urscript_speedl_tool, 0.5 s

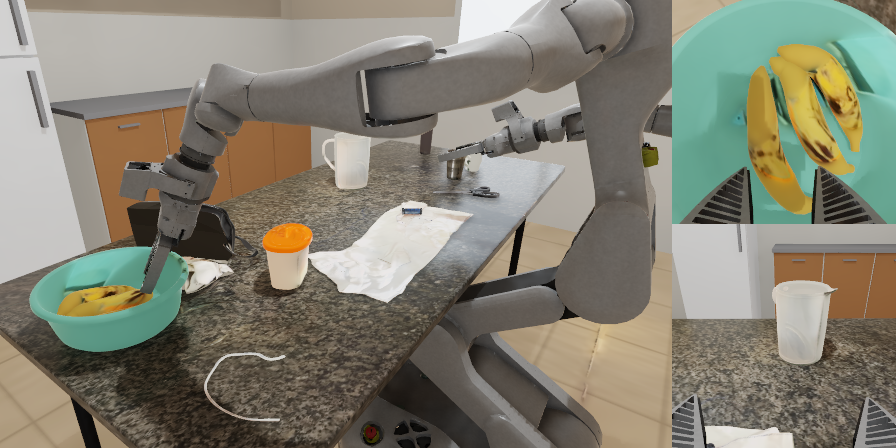R 332 324 1264, -75 38 54, 59 1 81, 118. L -339 411 709, -44 90 -4, -26 -9 96, 49. Camera 505, 0 40 92, 100 0 0

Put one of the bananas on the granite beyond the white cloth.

speedl(in_tool([0.000, 0.002, 0.000, 0.00, 0.00, 0.00]), a=5) # right
rq_move(4) # right
speedl(in_tool([-0.002, -0.028, 0.041, 0.30, 0.04, -0.19]), a=5) # left
rq_move(153) # left
